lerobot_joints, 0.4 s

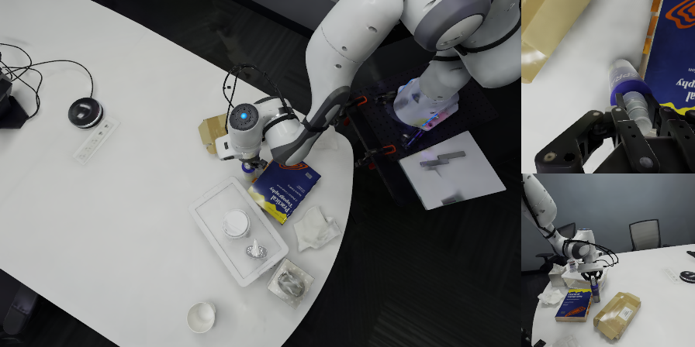R joints -8 39 3 -112 -5 151 -37, 611 -44 154, 0 0 -100, -58 81 0, 27. Camera 698 256 1096, -11 -26 -96, -92 39 0
{"j1.pos": -7.8, "j2.pos": 38.8, "j3.pos": 3.1, "j4.pos": -111.6, "j5.pos": -5.4, "j6.pos": 151.2, "j7.pos": -37.5, "grip.pos": 31}

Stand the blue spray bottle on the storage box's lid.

{"j1.pos": -6.3, "j2.pos": 26.7, "j3.pos": 2.3, "j4.pos": -113.1, "j5.pos": -2.8, "j6.pos": 140.6, "j7.pos": -29.9, "grip.pos": 10}
